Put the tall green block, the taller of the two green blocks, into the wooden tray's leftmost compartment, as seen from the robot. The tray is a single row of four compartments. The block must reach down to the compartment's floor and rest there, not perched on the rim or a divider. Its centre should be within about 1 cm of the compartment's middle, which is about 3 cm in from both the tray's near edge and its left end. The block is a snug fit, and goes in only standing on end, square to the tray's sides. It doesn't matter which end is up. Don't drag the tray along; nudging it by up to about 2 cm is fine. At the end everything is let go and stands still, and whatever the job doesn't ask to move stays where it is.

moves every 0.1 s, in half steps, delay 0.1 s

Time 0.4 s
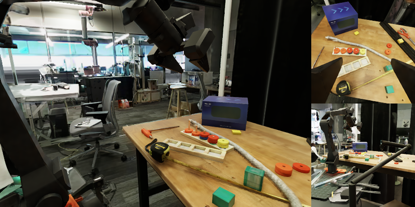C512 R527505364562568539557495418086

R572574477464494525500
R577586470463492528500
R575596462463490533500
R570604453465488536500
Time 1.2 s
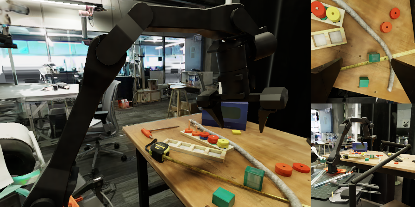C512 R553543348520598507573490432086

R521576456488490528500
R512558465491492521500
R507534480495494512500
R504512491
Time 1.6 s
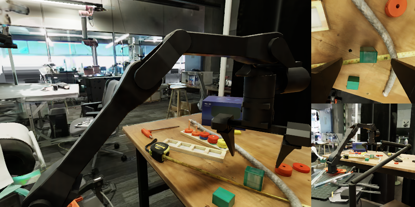C512 R556557340502600501578499438086

hold
hold
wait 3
R500506500500502500469
R499512498501502502469
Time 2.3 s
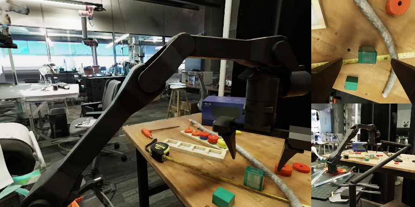C512 R557558339501600500579499438080

R499516498501502502482
R500512500
R500512500
R501508502
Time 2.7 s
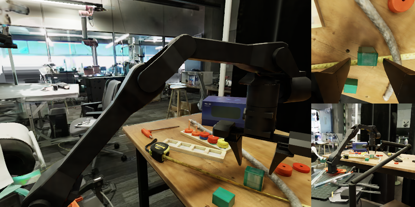C512 R557561339500600500578500438055

R500510500
R499510498
R500508500
R500508500500502500500
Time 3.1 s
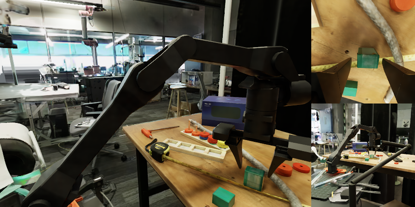C512 R557563339500600500578500438054

R500508500
R500508500
R499510498
R499510498499502503500
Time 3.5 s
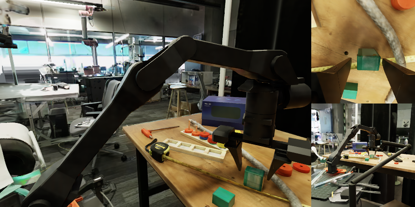C512 R556564339500600500578500437054

R500510500
R500506500
hold
hold
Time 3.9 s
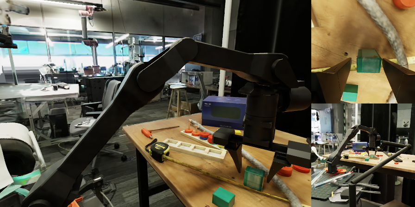C512 R556566339500600500577500437054

hold
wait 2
R500500500500500500460
R500502500500500500460
R500500500500500500460
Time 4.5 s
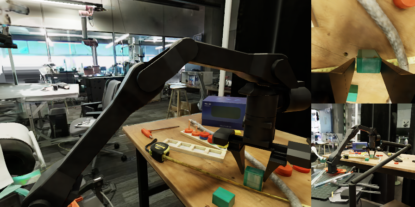C512 R556566339499600500577500437037

R500500500500500500468
R499502498500500500468
R502500499500500500468
R500488500500500500490
R502476499501500497490
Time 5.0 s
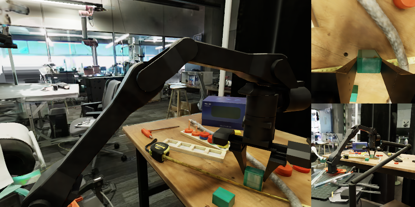C512 R556566339500600500577500437033

R501468502
R500468500
R500468500501500497490
R502470499
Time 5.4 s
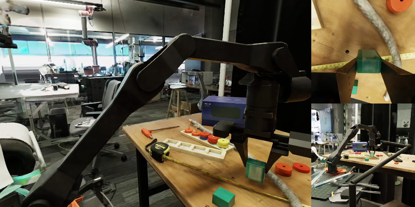C512 R557560339501600500577500437033

R500470500501500497490
R499468498
R500480500501500497490
R501490502
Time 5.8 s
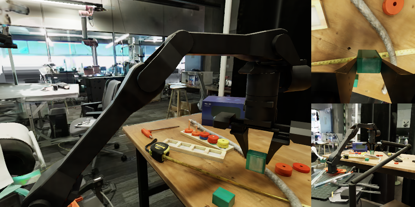C512 R557555339502600501577499437033

hold
hold
hold
R494498517
R472504567505496504490
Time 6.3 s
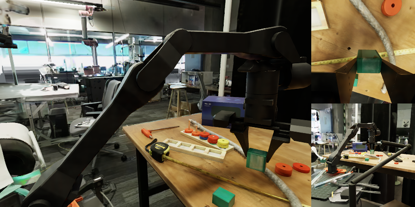C512 R557554339503600501577498437033

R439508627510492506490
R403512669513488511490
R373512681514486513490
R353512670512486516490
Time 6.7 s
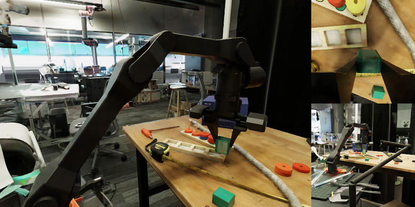C512 R542556365498600507581506441033

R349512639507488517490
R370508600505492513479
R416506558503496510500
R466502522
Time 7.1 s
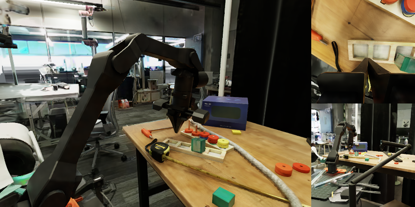C512 R515557390487599511584517448000

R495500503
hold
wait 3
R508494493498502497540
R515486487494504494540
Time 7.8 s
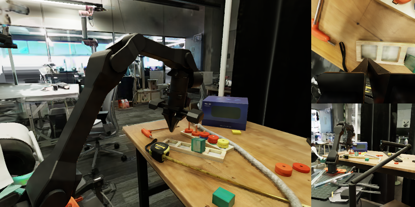C512 R513557392486598512583518448004

R519482485493506492540
R520480486493506492535
R520486486492506493516
R522490485494506494508
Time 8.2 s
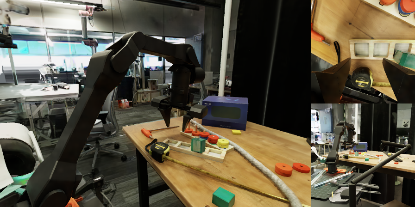C512 R516554389491599508583512445056

R522498483494506494500
R527498482494506494500
R523500484495504496500
R521498484495504496500
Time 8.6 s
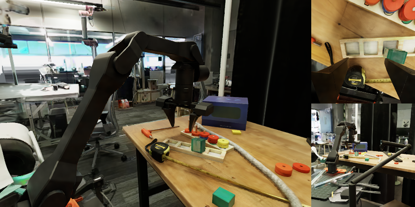C512 R521553386496600504581506441063

R521498484495504496500
R520498486497504495500
R516500488
R513504490496502498500
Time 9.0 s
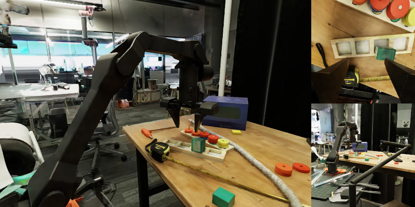C512 R525552383499600501579502439063

R513502490
R511502491496502498500
R509502492496502498500
R509502492496502498500
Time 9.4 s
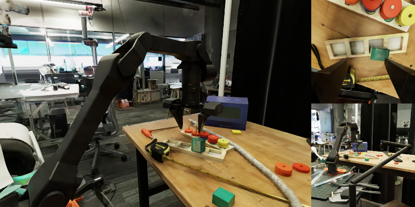C512 R527553381500600500578500438063

R509502492
R509504495499502498500
R509502495498502497500
R507504496
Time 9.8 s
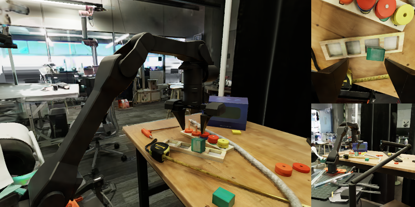C512 R529553380502600498578498437063

R506502494499502498500
R506502494
R507502496499502498500
R507502496496502498500
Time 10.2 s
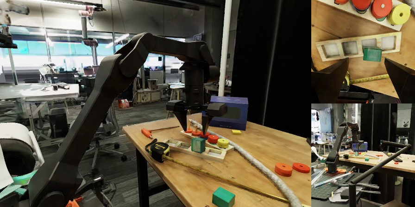C512 R531553379503600497577496436063

R509502495
R508502493497502499500
R506502494
hold
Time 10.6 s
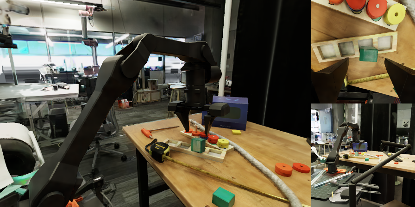C512 R532554378504600496576494435063

hold
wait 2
R500508500499500498492
R502514499499500498492
R502516499
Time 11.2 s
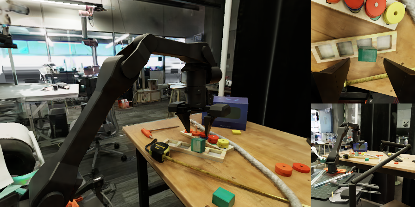C512 R532555377504600495576493435054

R503514501499502498505
R500512500
R500512500
R500510500
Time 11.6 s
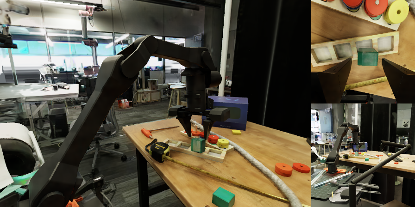C512 R533558377505600494575492435053

R502508499
R502510499
R500510500499500498500
R500510500
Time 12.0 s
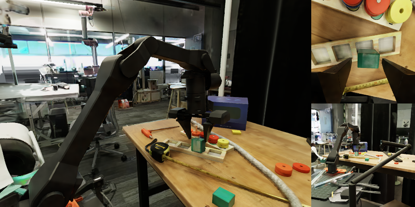C512 R533560377505600494575492435053

R500508500
R500506500
R502508499
R502508499499502498500
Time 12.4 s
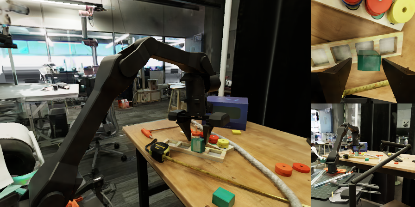C512 R533561377506600494575492435053

R500510500
R500508500
R500504500
hold
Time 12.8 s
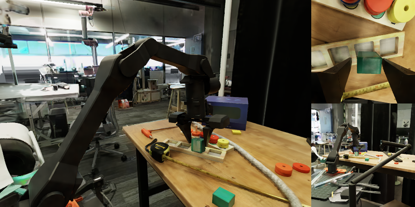C512 R533563377506600493575491434053

hold
hold
hold
R500500500500500500460
R500500500500500500460
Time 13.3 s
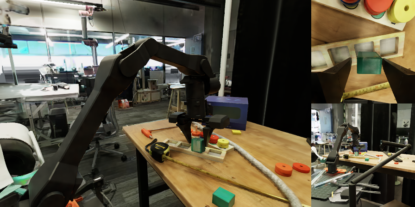C512 R533563377506600493575491434053

R500500500500500500460
R500502500500500500468
R500500500500500500468
R500500500500500500468
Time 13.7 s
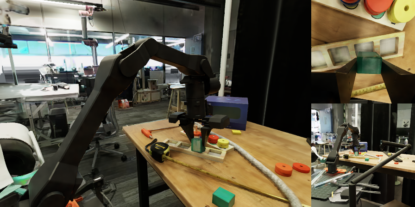C512 R533563377506600493575491434033

R499488503
R500476500
R502468499
R500470500
R500470500
